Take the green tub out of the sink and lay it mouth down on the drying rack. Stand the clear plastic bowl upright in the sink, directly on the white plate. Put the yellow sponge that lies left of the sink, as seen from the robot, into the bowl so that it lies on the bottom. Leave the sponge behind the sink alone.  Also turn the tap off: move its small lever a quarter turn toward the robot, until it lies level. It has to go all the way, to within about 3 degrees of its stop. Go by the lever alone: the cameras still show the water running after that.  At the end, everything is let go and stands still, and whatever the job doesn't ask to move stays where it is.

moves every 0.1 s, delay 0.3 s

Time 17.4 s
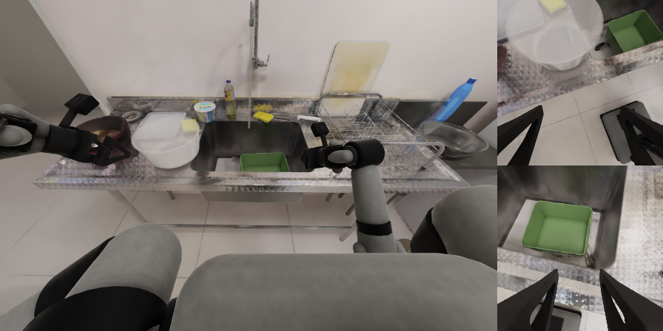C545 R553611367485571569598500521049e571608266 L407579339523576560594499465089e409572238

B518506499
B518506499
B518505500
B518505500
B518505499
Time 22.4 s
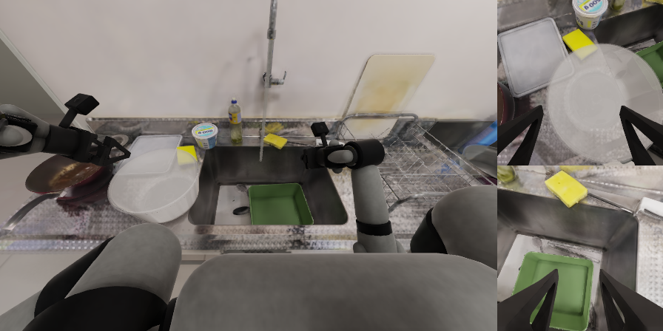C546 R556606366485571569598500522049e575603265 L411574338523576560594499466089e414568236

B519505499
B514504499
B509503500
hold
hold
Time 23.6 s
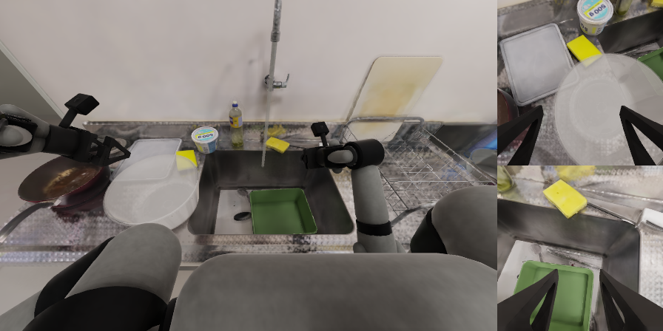C545 R557612364485571569598500521049e574609263 L411579337523576560594499465089e413573235

R510548491493505500500
R511550491493506499500
R512550491492506499500
R510547491493505499500
R510543492494505499500
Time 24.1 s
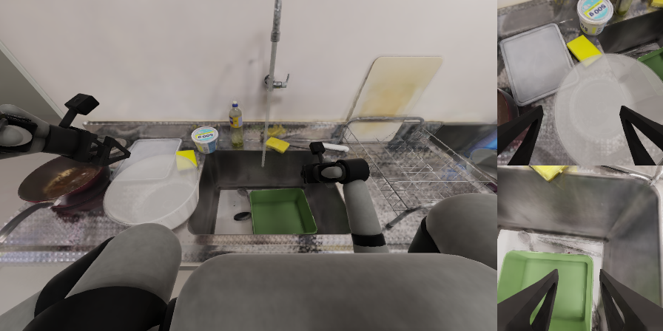C545 R561634362490578562599502513049e572611257 L411579337523576560594499465089e413573235

R509536492494505500500
R507528494495504500500
R504513498
R504504499
R503499500
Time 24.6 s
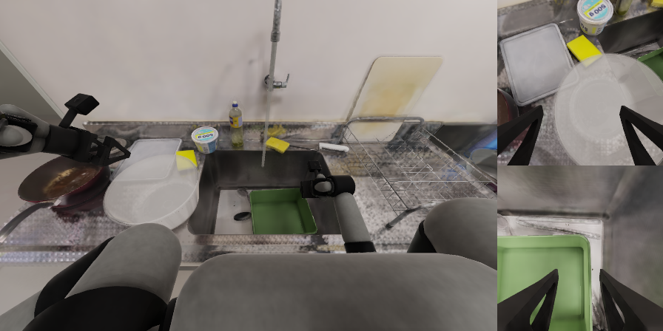C545 R564656358494584554600503506049e570613254 L411579337523576560594499465089e413573235

R503499500
R502500500
R501499500
hold
hold
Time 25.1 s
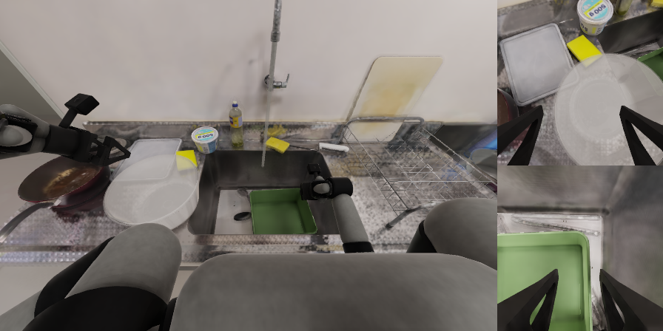C545 R565658358495585553600503505049e569613254 L411579337523576560594499465089e413573235

R501508500500500500513
R501517501500500500513
R500527501500499500507
R498528502
R498518501
R496513502
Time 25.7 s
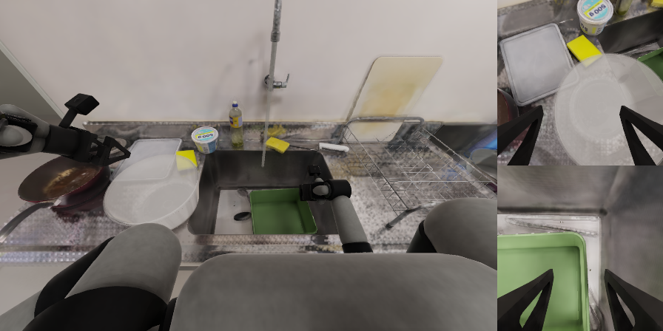C545 R566662359497584554600502503061e569613254 L411579337523576560594499465089e413573235

R495513504e494500504
R495515503e493500504
R494511503
R496508503
R497506503
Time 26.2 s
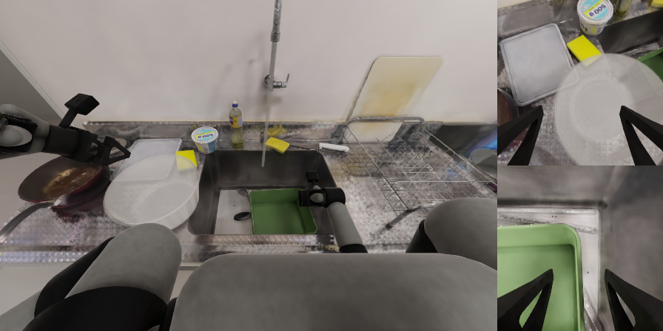C545 R568673359497585553600501503061e568613255 L411579337523576560594499465089e413573235

R497503505
R496503505
R496503505
R496503504
R496500504
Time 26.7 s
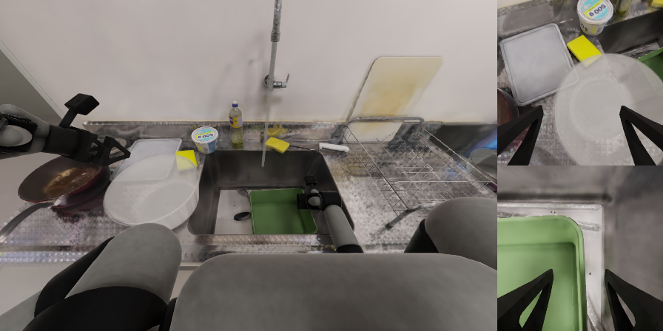C545 R567678359497585553600502503061e567613255 L411579337523576560594499465089e413573235

R496497504
R497496505501499501460
R497496504501499501460
R496497503501499501460
R496497503500499501474
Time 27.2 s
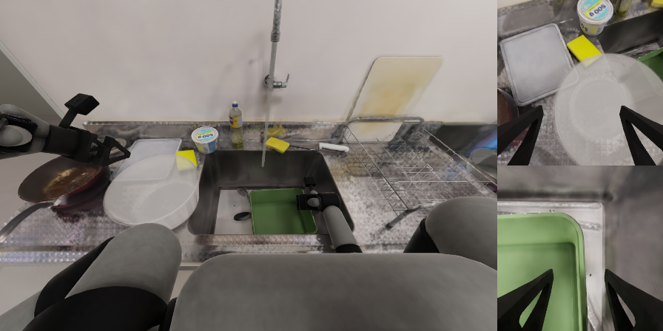C545 R567680359497585553600502503054e567613256 L411579337523576560594499465089e413573235

R498497503500499500491
R500498502
hold
hold
hold
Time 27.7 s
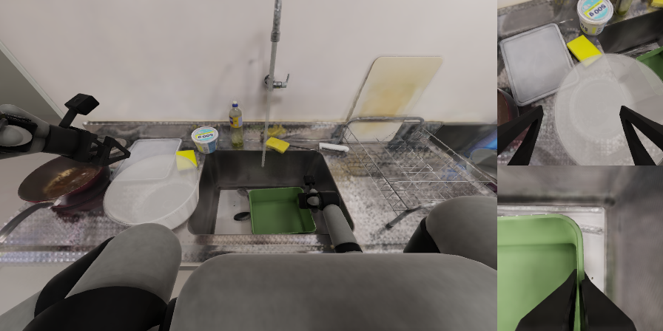C545 R567679361496584554600503504004e567613257 L411579337523576560594499465089e413573235

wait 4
R499485502
R497470505501499499496
R494452511503497499496
R493443516504495499497
R490435522506493498497
R488431525508492498497
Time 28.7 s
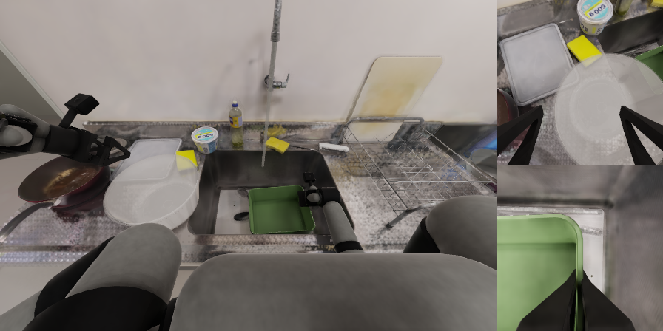C545 R566673361497585553600501505003e567612257 L411579337523576560594499465089e413573235

R489432523507491497497
R491436520506490495497
R493439518504487491497
R494441515503486487497
R500443513502485483497
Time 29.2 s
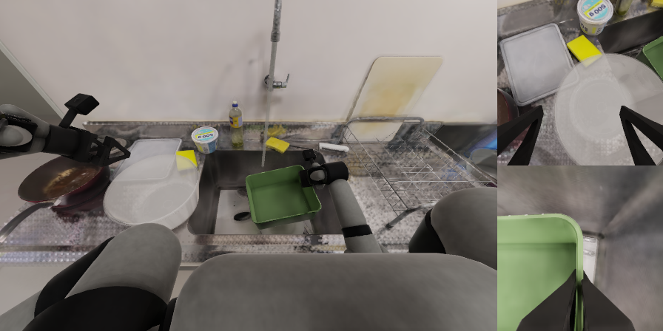C545 R563644369497581558598492516003e574608264 L411579337523576560594499465089e413573235

R502445512502484481497
R509446512503484482497
R513445512503485484497
R522444514505486489497
R527443515506486494497
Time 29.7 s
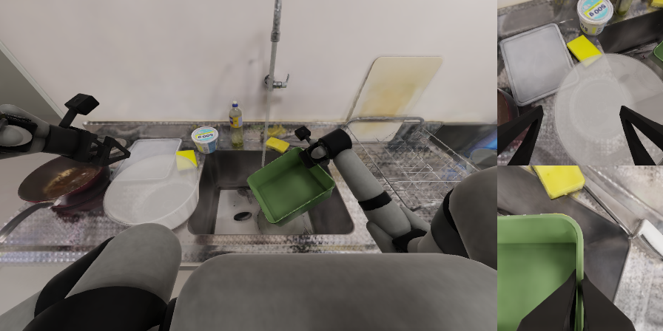C545 R561620375504580560585466540003e589593276 L411579337523576560594499465089e413573235

R533444514507488496497e540440492
R536441515508490496497e535443488
R533436515510493492497
R528435514510496489497
R517433512510497485497
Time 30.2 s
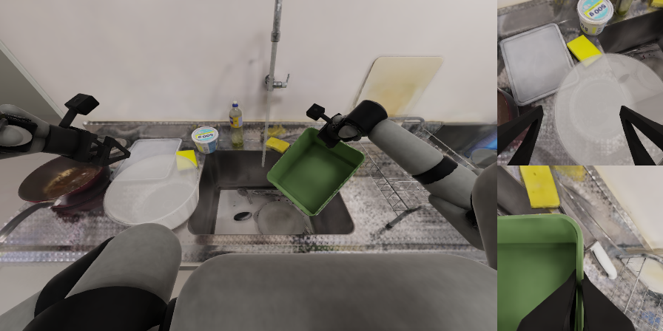C545 R573597381501575567568451555003e608567279 L411579337523576560594499465089e413573235

R513430512511499482497
R514435508511501481497
R516441505511502480497
R520452500510504479497
R521457497510505478497
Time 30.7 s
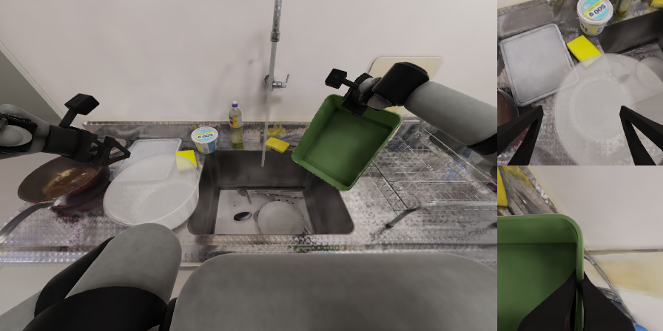C545 R585566388514559580549426546003e614546277 L411579337523576560594499465089e413573235

R523461494511506478497
R525462493512507477497
R527468491511508477497
R528473490510508477497
R531481490509509477497
